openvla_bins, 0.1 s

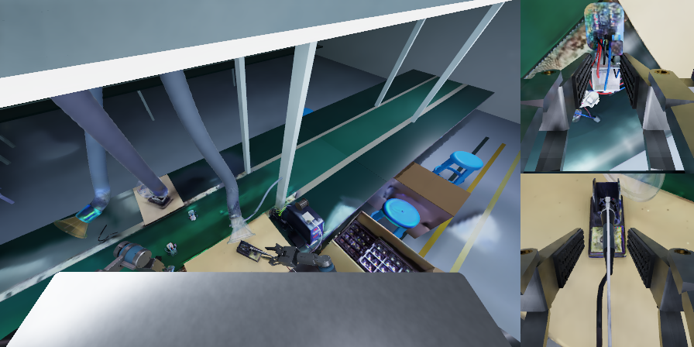R 29 440 977, -65 24 72, 42 -68 60, 45. L -466 511 878, 3 69 73, 100 2 -7, 29. Base. Camera 1148, 0 -66 -75

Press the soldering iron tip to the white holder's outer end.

128 128 128 128 128 128 121 130 124 124 130 122 124 63 128 128 128
